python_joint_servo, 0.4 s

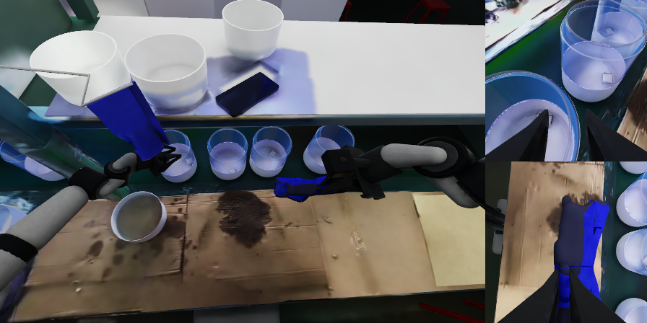R joints -82 92 -60 -126 40 17 -79, 329 -182 387, -3 50 -86, 100 9 1, 9. L joints -47 67 -54 -97 56 6 -32, 532 206 208, 52 -67 -52, -79 -61 0, 32. Camera 183 22 778, 48 -6 -87, -4 -100 5
right.servo_j([-1.432, 1.611, -1.046, -2.191, 0.703, 0.288, -1.373])
right.gripper.move(0.009)
left.servo_j([-0.826, 1.176, -0.943, -1.699, 0.985, 0.112, -0.556])
left.gripper.move(0.032)

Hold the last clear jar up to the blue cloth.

right.gripper.move(0.000)
left.servo_j([-0.846, 1.119, -0.951, -1.679, 0.949, 0.191, -0.537])
left.gripper.move(0.034)
